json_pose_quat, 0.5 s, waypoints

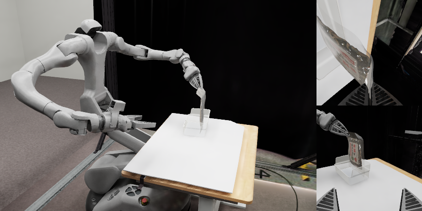R 433 -279 213, 51 82 -24, 85 -53 -1, 99. L 586 214 251, 54 -72 -44, 70 10 70, 2. Camera 896 -1407 737, -32 88 -34, 94 34 0
{"right": {"position": [0.433, -0.279, 0.213], "rotation": [0.300, -0.691, -0.380, -0.537], "gripper": 0.099}, "left": {"position": [0.586, 0.214, 0.251], "rotation": [0.531, 0.671, 0.518, -0.009], "gripper": 0.002}}

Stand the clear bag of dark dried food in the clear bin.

{"right": {"gripper": 0.100}, "left": {"position": [0.591, 0.214, 0.234], "rotation": [0.529, 0.666, 0.526, -0.016], "gripper": 0.000}}
